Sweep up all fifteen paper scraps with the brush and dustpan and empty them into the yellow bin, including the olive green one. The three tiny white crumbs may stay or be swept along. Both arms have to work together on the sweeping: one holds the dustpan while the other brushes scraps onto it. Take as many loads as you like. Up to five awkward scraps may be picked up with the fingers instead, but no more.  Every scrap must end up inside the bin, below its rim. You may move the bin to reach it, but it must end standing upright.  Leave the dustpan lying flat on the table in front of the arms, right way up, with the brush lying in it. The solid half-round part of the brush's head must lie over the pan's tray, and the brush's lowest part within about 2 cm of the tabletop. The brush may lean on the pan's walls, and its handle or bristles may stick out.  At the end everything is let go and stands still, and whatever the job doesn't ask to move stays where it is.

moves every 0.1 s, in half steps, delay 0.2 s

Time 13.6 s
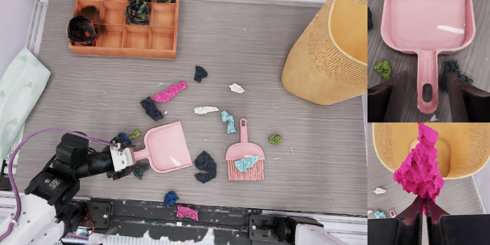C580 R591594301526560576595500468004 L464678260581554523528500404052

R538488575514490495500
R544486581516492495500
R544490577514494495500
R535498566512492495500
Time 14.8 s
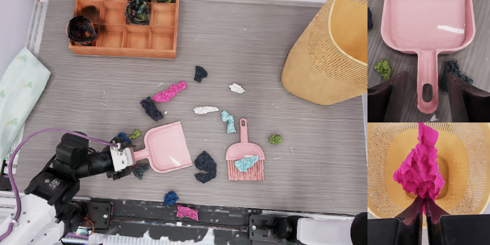C580 R602598317524559577595501470004 L464678260581554523528500404052

R517496537510496495540
R514490531512496495540
R512488529512494495540
R514488529512494495525
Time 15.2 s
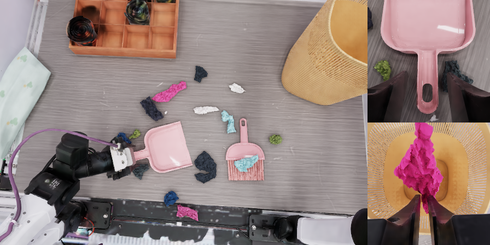C580 R603599318524559577595501470041 L464678260581554523528500404052

R512488527510496495521
R512490525510496495512
R507494520508498497500
R505492512506498498500
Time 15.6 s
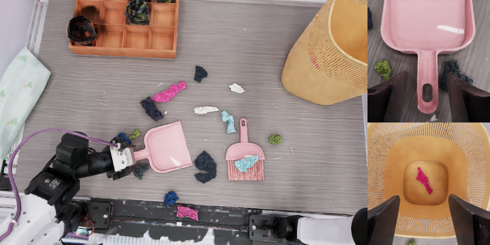C580 R604598320524557579596500471065 L464678260581554523528500404052

R502494504
hold
R498502498
R498504496
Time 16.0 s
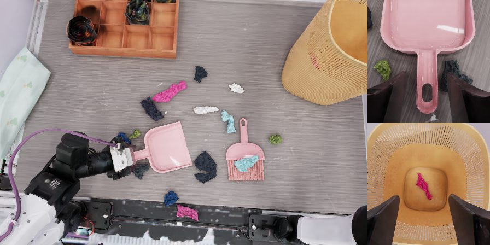C580 R605597322523554581596500472065 L464678260581554523528500404052

R498504496
R498504496
R500504496
R500504496
R500504496
R498504498
R500504498
R500504496
R500504496
R500504498
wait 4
R470508496494492502500 L500500500500500500460
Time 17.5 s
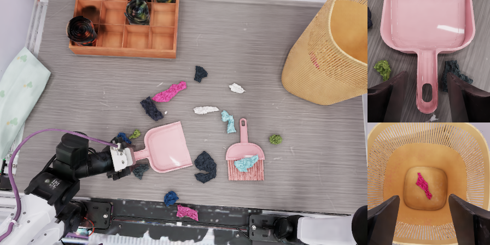C580 R604597322523555581596500472065 L464678260581554523528500404052

R441514490488486503500 L500500500500500500460
R421518488484482503500 L500500500500500500460
R403518485482476503500 L500500500500500500476
R405516483482476501500 L500500500500500500476
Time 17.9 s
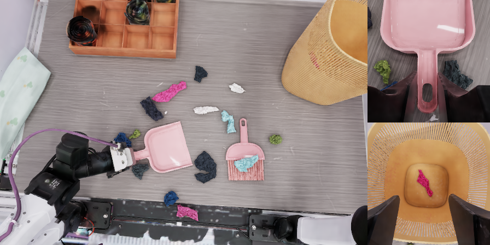C580 R599600321519558579597500476065 L464678260581554523528500404025

R414510482484478501500 L500500500500500500476
R439502488490484501500
R449500492490486501496
R457504493490490501500
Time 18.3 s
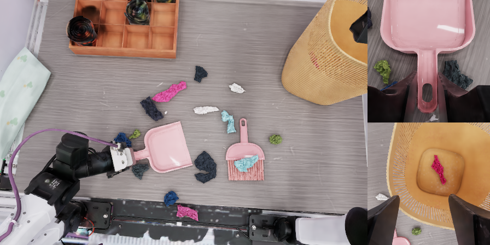C580 R586602319510566575599500487065 L464678260581554523528500404025

R458504495492488501500
R458504495492490501500
R466500494494492500500
R472498498496492500500
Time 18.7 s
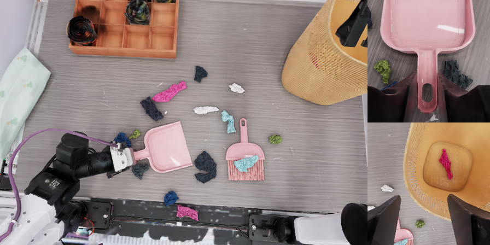C580 R580604317506570572600500492062 L464678260581554523528500404025

R474498498498494500500
R474498500498494500500
R472496500498494500500
R474496502498494500500
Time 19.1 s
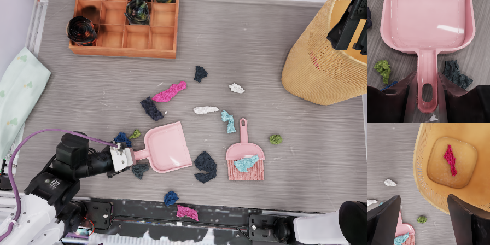C580 R577605317503571570600500495062 L464678260581554523528500404025

R482494503
R490494503
R494494502
R494492502
